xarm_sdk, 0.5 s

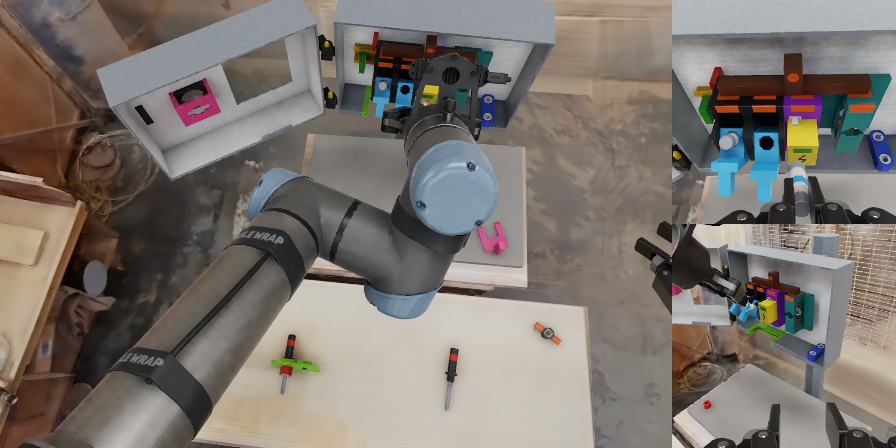R 448 -280 1215, 74 53 -41, 58 -82 0, 34. L 650 -12 1172, 73 -3 -68, -7 -100 -3, 13. Camera 247 80 1769, 35 5 -94, 5 -100 -3
right.set_servo_cartesian([448.2, -280.5, 1214.9, -179.9, -65.5, 35.1])
right.set_gripper_position(333)
left.set_servo_cartesian([649.7, -12.4, 1172.2, -177.5, -46.8, -5.7])
left.set_gripper_position(128)

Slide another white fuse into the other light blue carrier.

right.set_servo_cartesian([448.2, -280.4, 1214.8, -179.9, -65.5, 35.1])
right.set_gripper_position(330)
left.set_servo_cartesian([665.1, 17.4, 1189.3, -180.4, -38.0, -5.4])
left.set_gripper_position(0)
